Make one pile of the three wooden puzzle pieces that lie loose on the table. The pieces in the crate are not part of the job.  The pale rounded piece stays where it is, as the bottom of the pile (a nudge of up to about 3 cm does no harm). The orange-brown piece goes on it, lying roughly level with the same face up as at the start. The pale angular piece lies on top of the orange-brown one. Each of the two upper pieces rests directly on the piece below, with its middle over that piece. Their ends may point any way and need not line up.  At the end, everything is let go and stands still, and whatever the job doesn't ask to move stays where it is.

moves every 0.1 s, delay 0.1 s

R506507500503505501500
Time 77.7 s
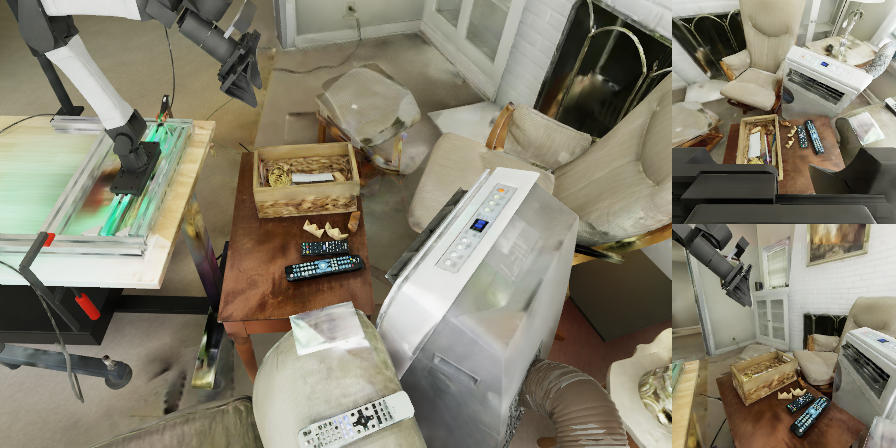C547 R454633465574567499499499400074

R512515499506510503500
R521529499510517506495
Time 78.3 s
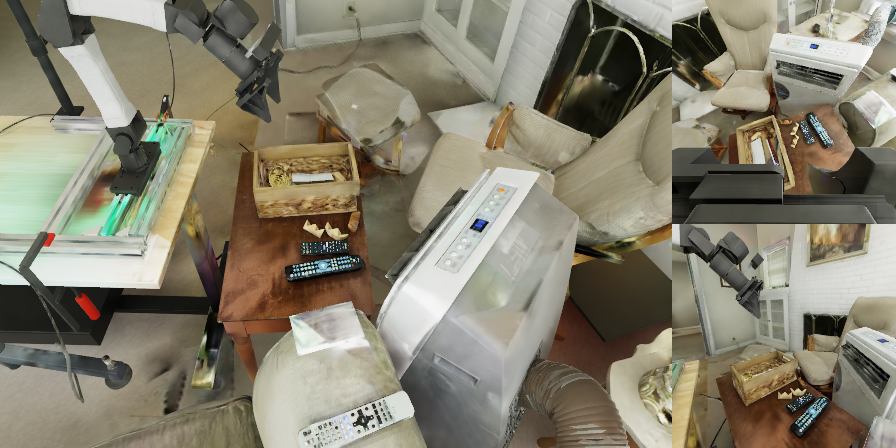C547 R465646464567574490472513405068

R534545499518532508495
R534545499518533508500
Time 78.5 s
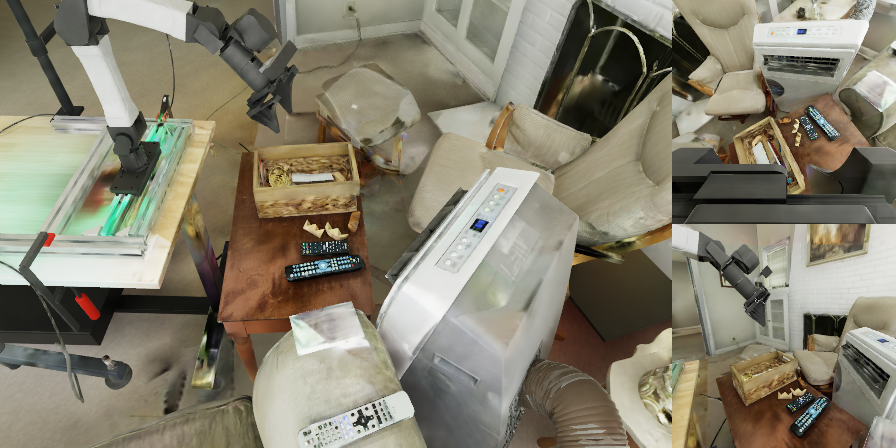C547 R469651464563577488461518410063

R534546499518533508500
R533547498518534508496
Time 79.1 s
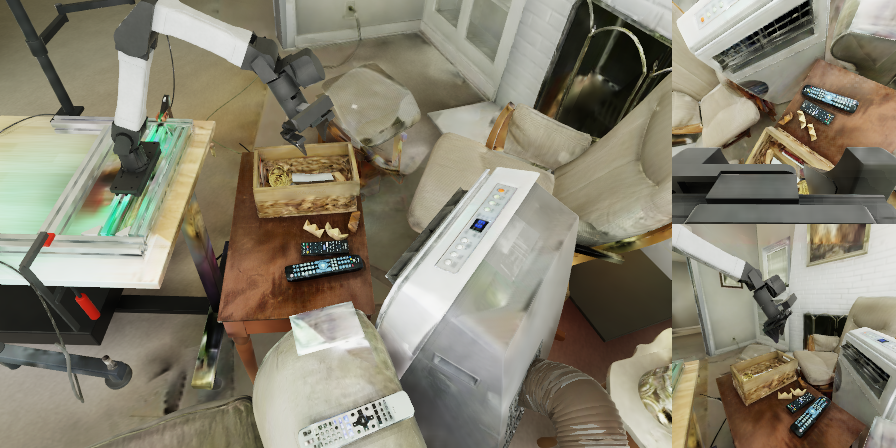C547 R486671466546587484423530444057

R531558496519534509500
R531562497519534509496
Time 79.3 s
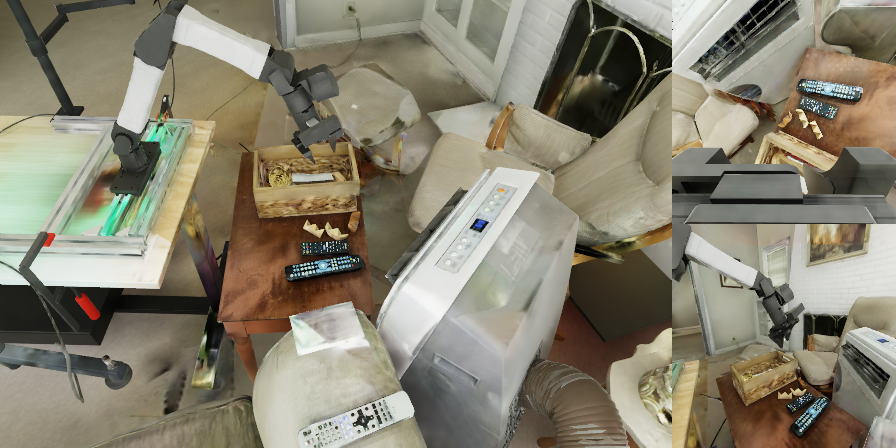C547 R492678465539590484414530460056

R530566498520534509500
R527570498519532509500
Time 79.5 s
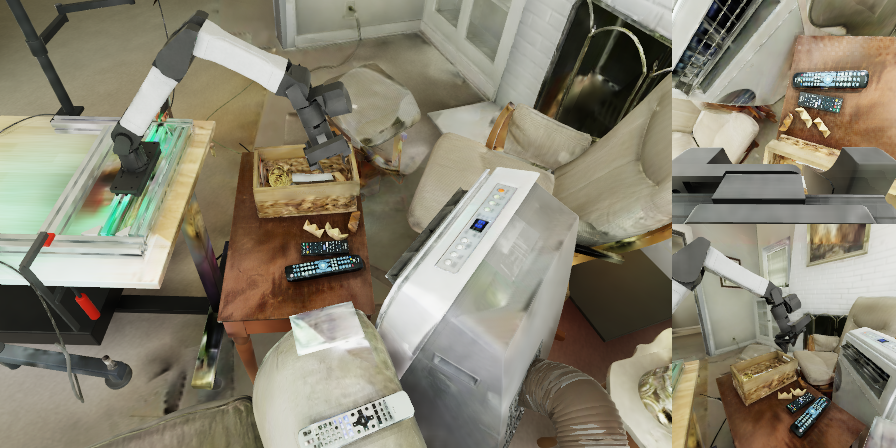C547 R499689465532594486406529481049

R525572498519530509500
R518567499516525508500
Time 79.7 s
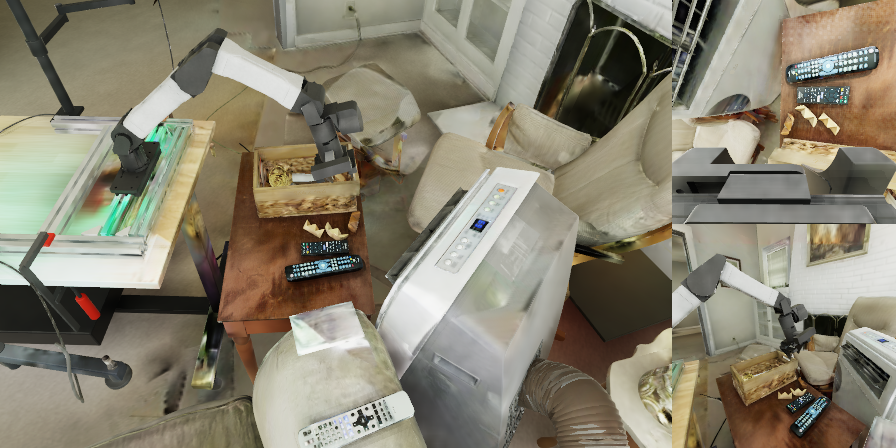C547 R503697465528595488404527494051

R513560499513521507500
R506548500510515506500
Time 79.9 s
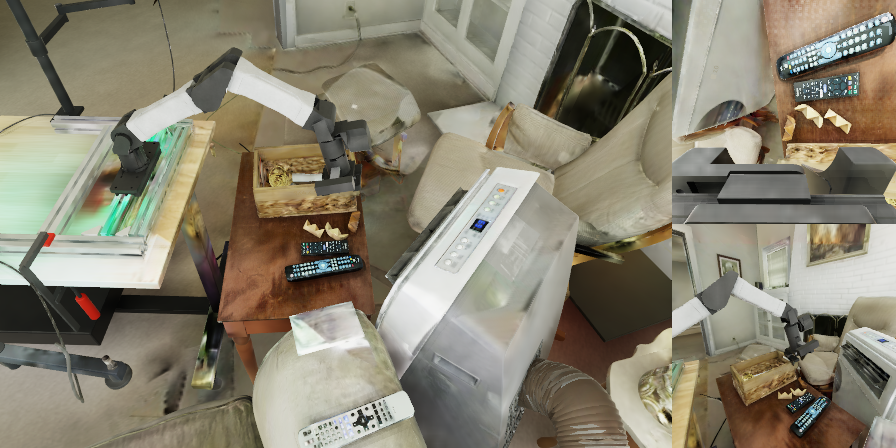C547 R508708465523597493403523510051

R504538499508512504500
R499527498506508504500
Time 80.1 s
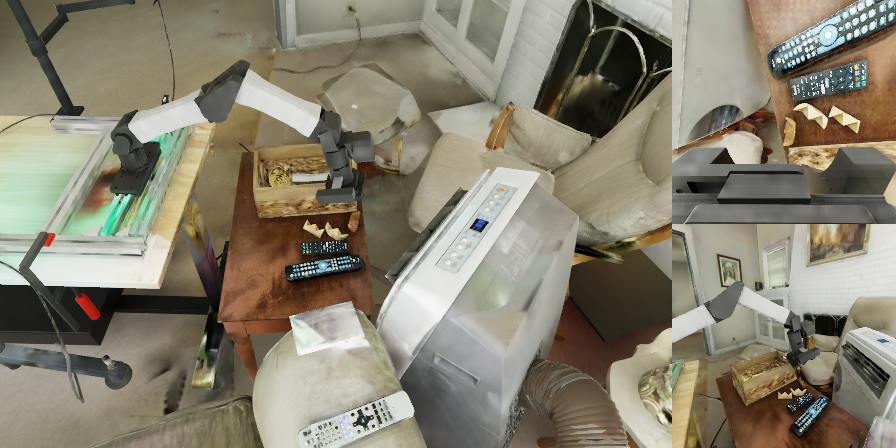C547 R510713465522597495404523516051

R495522497504505504500
R492519497503503504500
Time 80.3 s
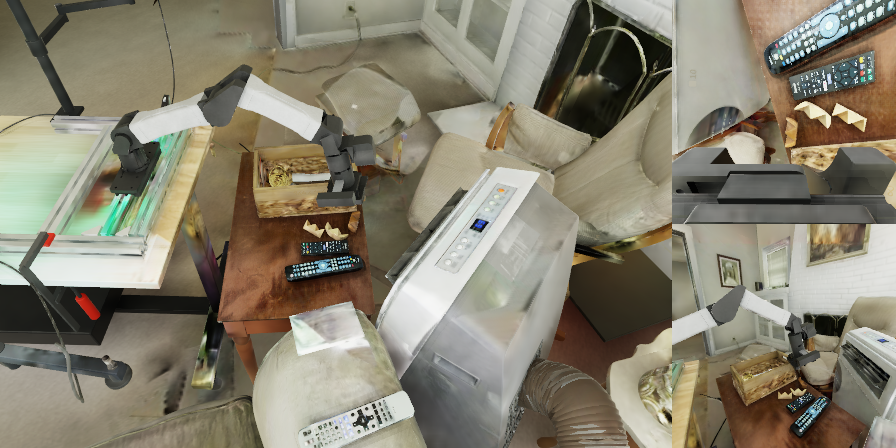C547 R511713465522597495404523518051

R491519498502502505500
R491519498502502505500
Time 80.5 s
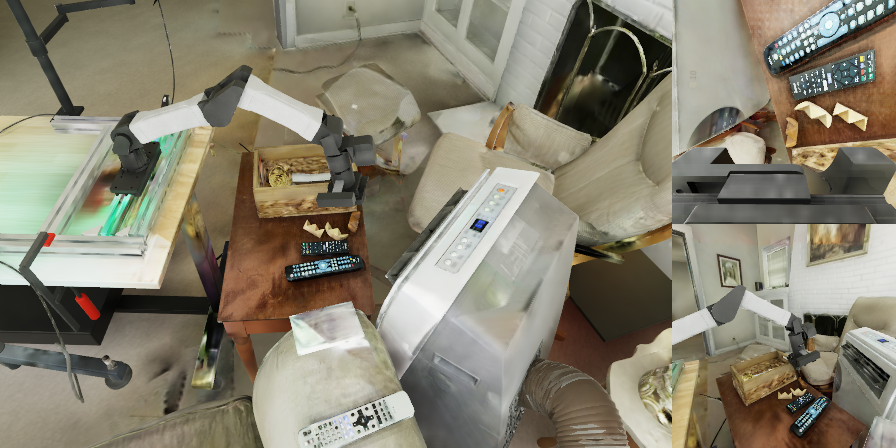C547 R511713465522597496404523519051

R491519497502502505500
R491518498502502504500
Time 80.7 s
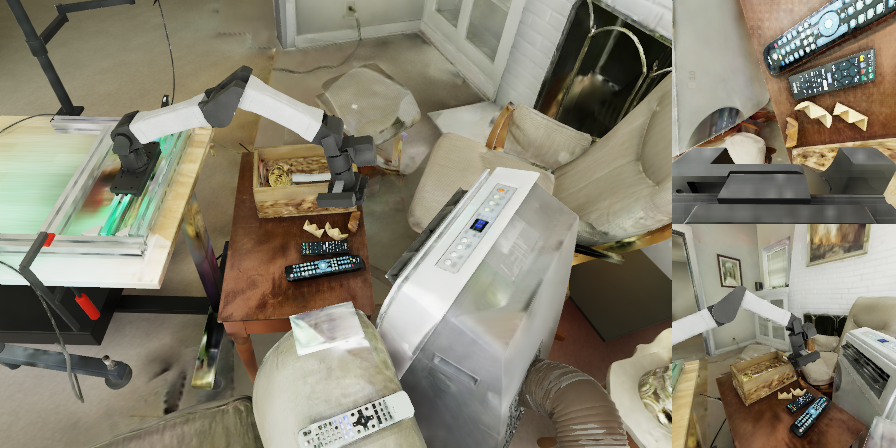C547 R511715465521598496404521520051

R493513498501501503500
R496506500
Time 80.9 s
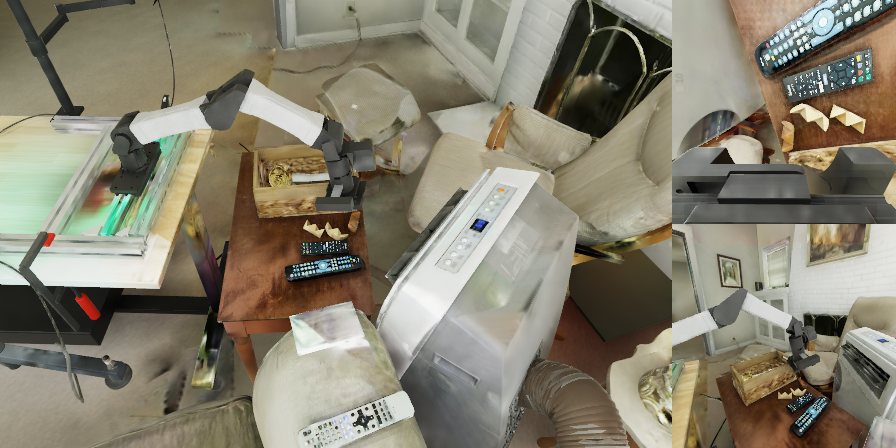C547 R510717464519598497404520521051

R497504501
R497504501
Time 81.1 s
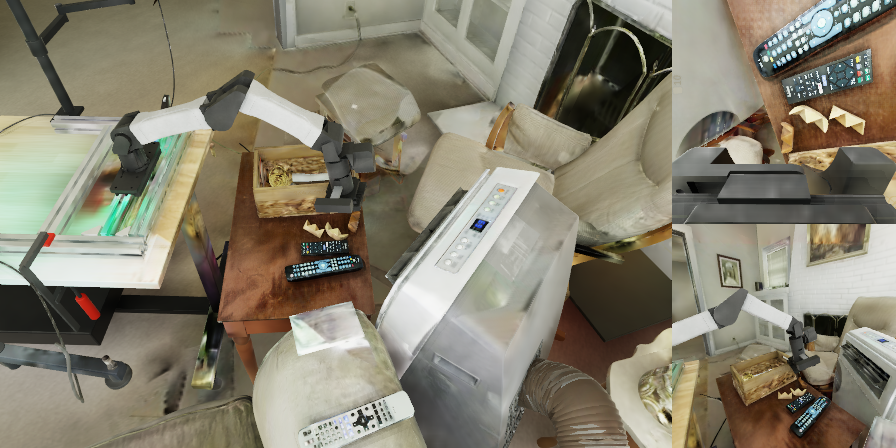C547 R509717464519598497404519521051

R497504501
R497504501
R497503501
R499502501
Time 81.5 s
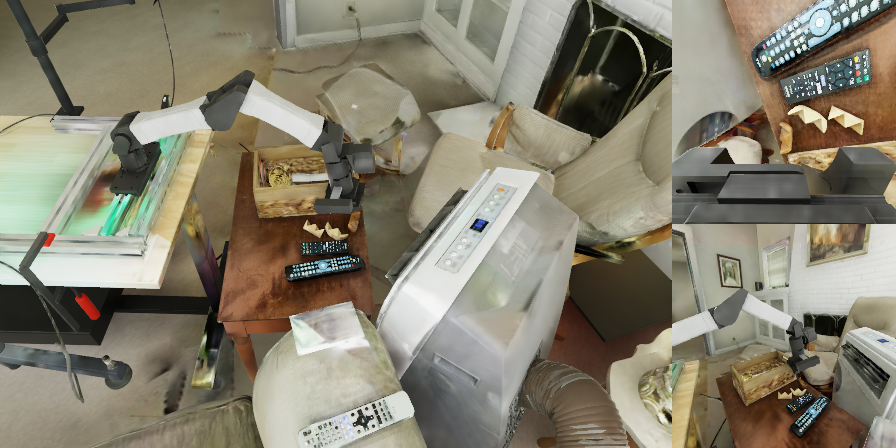C547 R509718464519598497404519521051

hold
hold
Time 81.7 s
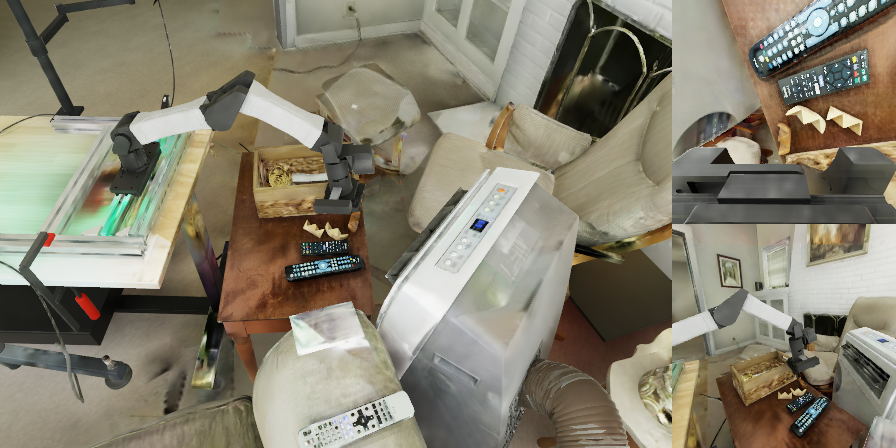C547 R508718464518598497404518521051

R501498501
R501498500
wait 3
R503509498500500500510
R505520496500499500510
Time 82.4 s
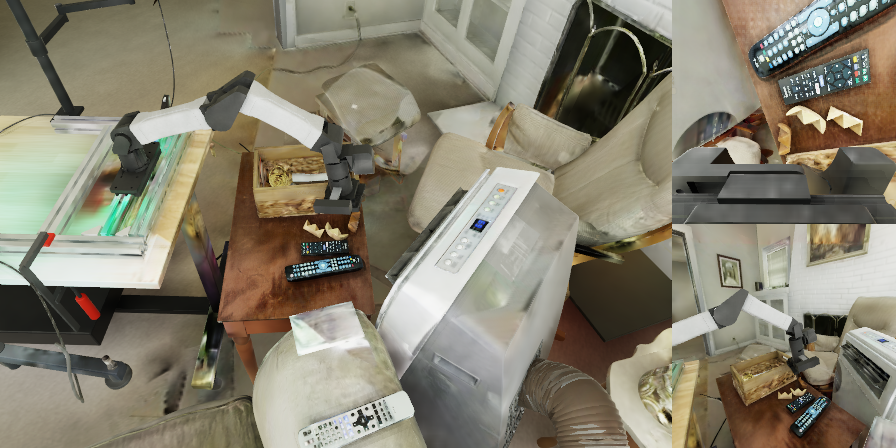C547 R508718464518598497404518521054

R508529495
R508531494
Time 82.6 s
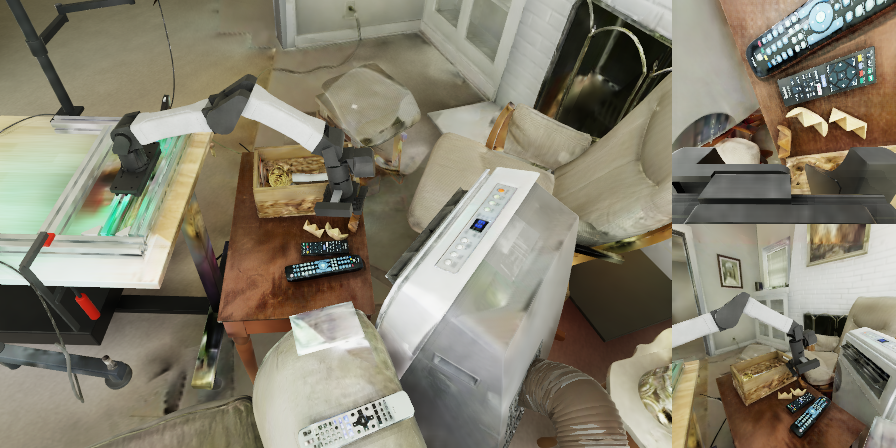C547 R509724464517599497404517521061

R510523494
R511513494
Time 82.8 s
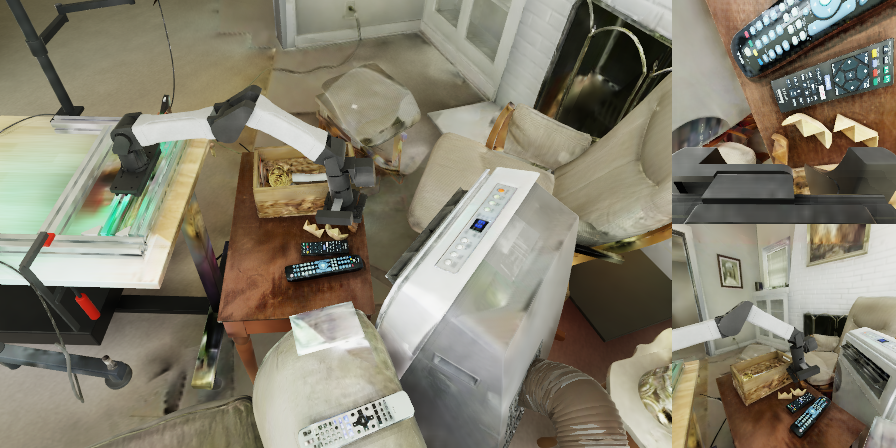C547 R509731464516599497404516521061

R511506494500500497500
R509503495
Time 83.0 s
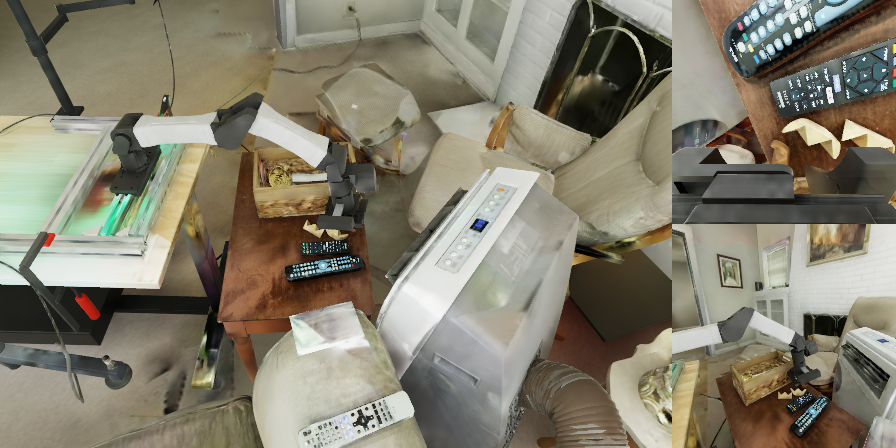C547 R510733464517599497404517521061

R507503495
R505503496
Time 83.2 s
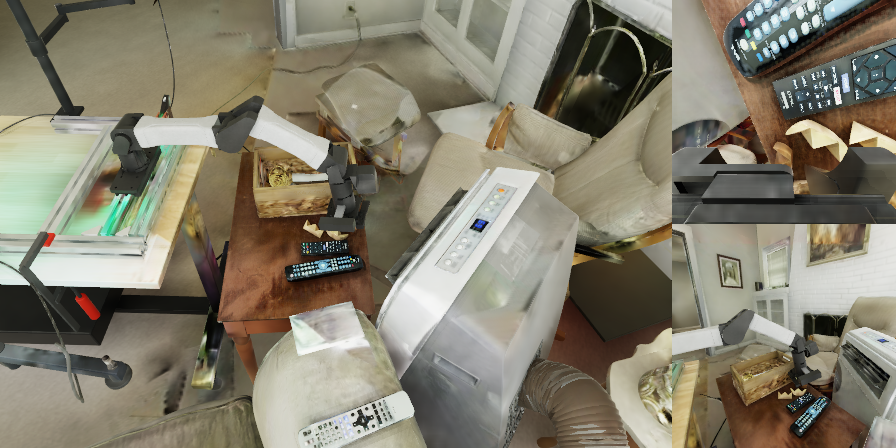C547 R511734464518598497404518521061

R504502496
R504500496
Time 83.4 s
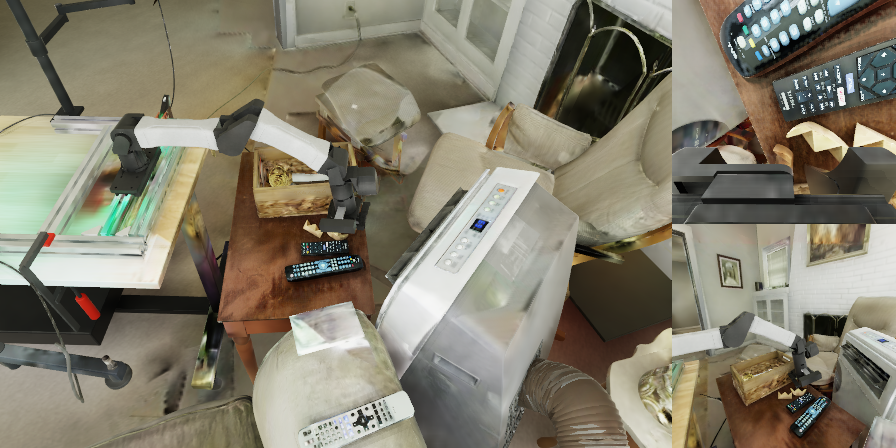C547 R511735464517598497404517521061

R503499496
R503499496
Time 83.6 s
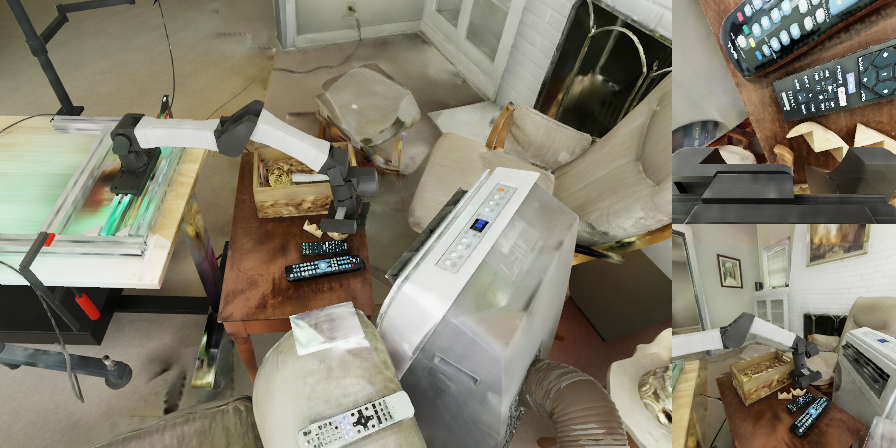C547 R511735464517598497404518521061

R502499496
R503499496
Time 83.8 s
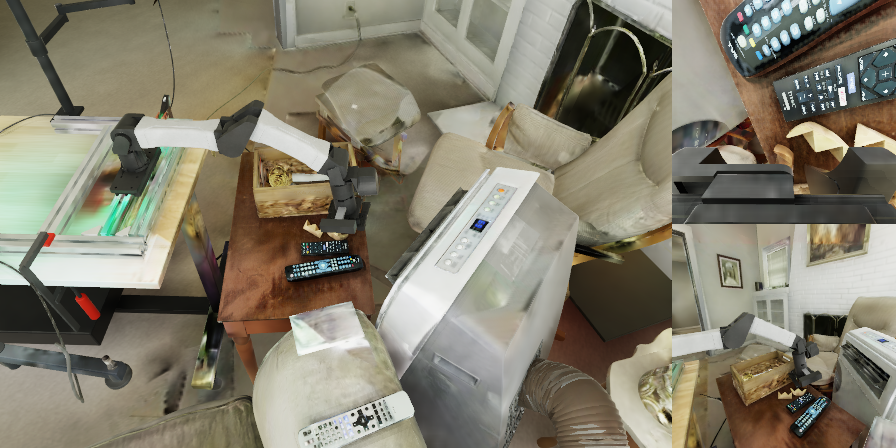C547 R512735464517598497404518521061

R503499496
R502499496
R501499496
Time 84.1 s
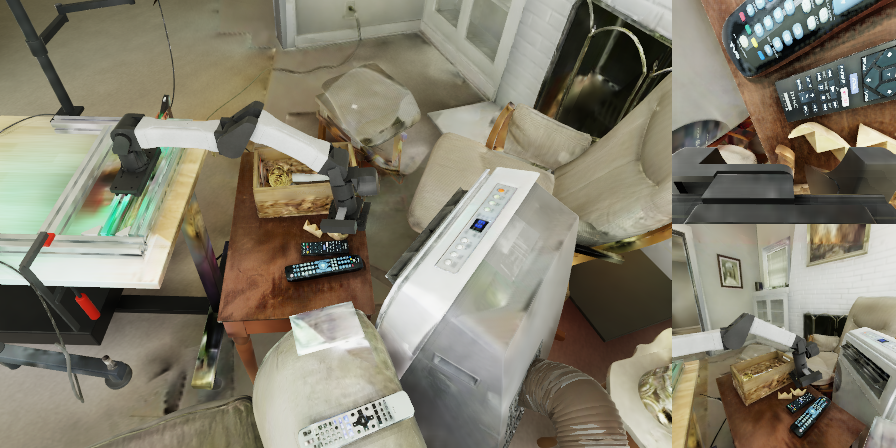C547 R512735464518598498404518521061

R501499497
hold
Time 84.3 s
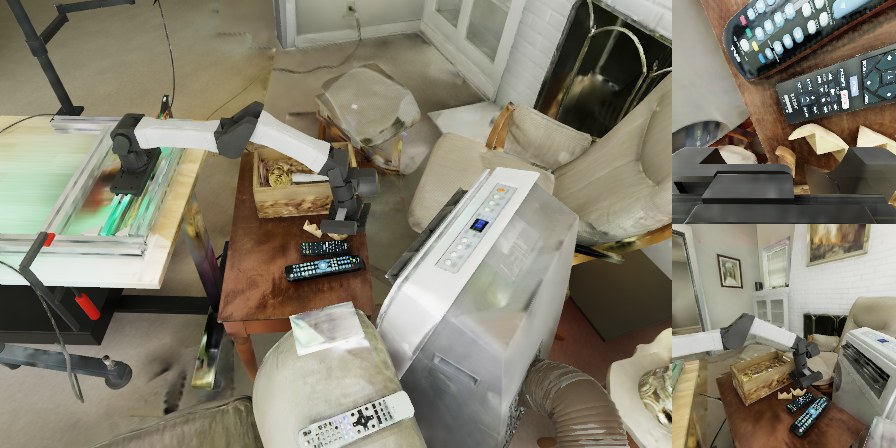C547 R512735463518598498404518521061

hold
hold
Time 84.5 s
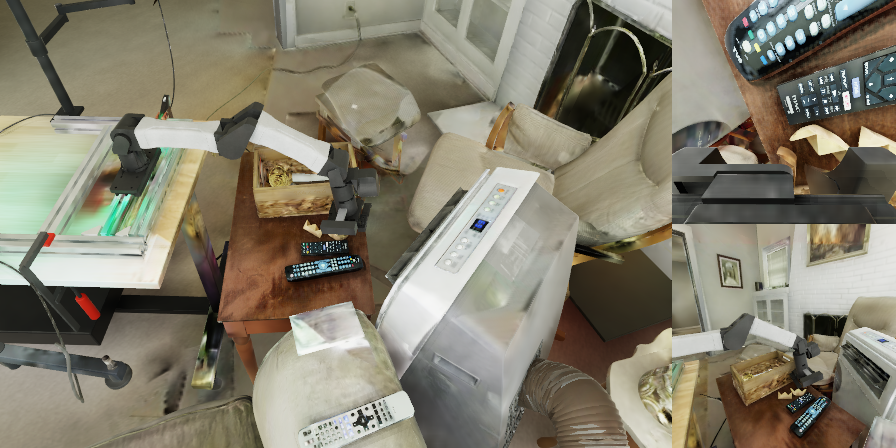C547 R512735463518598498404518521061

hold
R498500501499500500460
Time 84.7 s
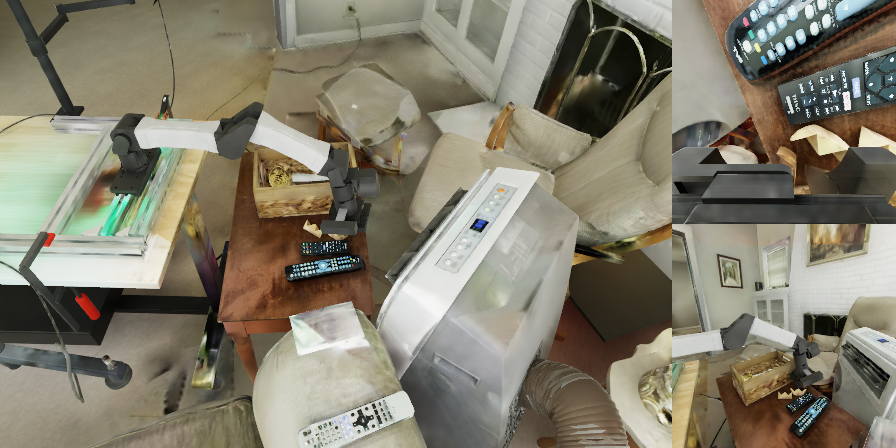C547 R512735463518598498404519521061

R497500501499500500460
R496500501500500501471
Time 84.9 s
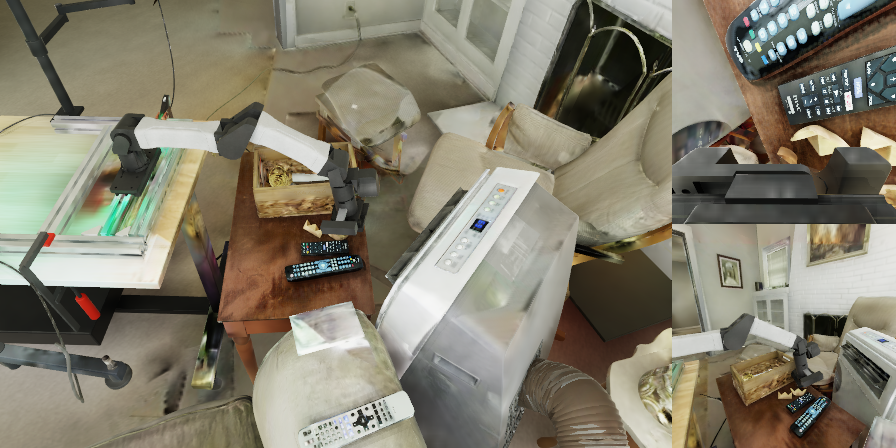C547 R512735463518598498404518521036

R502497500499501499492
R503496500
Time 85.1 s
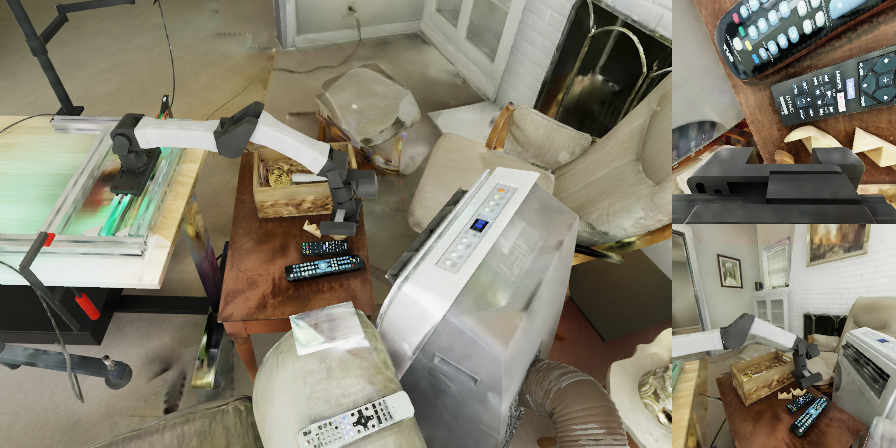C547 R511736463517599499403517520021

R504496500
R503493500
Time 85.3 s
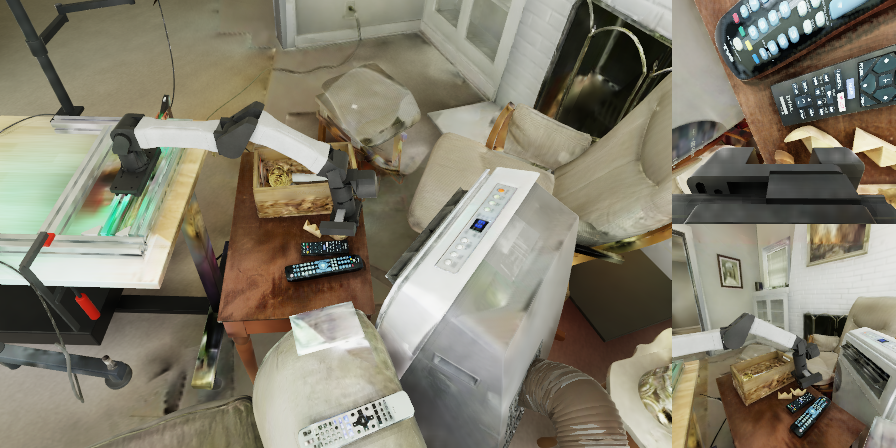C547 R511736463517599499403517520021

R503490500499501498507
R502485500
R502479500
